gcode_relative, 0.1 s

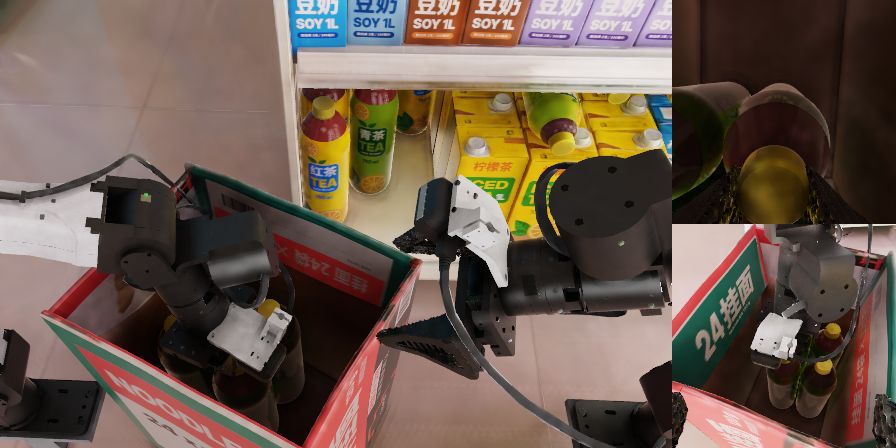R -7 -59 488, 15 87 -47, 99 -17 1, 91. L 30 121 251, -12 -22 -97, -90 44 1, 30. Camera -267 -15 925, 60 2 -80, 4 -100 0

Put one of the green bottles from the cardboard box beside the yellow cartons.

T1 G91 G1 X0.0 Y0.0 Z0.0 A0.0 B0.0 C0.0 S91.5
T2 G91 G1 X0.1 Y0.0 Z7.9 A0.0 B0.0 C0.0 S18.7
